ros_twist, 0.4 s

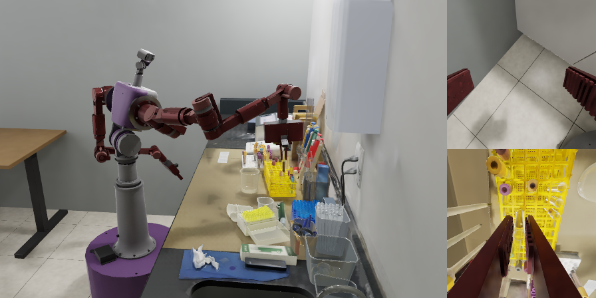R 435 -763 140, 6 -4 -100, -83 55 -7, 11. L 514 405 -398, 58 1 -81, -2 -100 -2, 92. Base. Head -42 33. Camera -691 -1942 762, 53 78 -34, 82 -57 0

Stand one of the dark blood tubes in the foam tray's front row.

right_twist: {linear: {x: -0.051, y: 0.094, z: 0.162}, angular: {x: 0.00, y: 0.00, z: 0.00}}
right_gripper: {position: 0.004}
left_twist: {linear: {x: 0.000, y: 0.000, z: 0.000}, angular: {x: 0.00, y: 0.00, z: 0.00}}
left_gripper: {position: 0.092}
cmd_vel: {linear: {x: 0.000, y: 0.000}, angular: {z: 0.000}}
head: {pan: 0.00, tilt: 0.00}
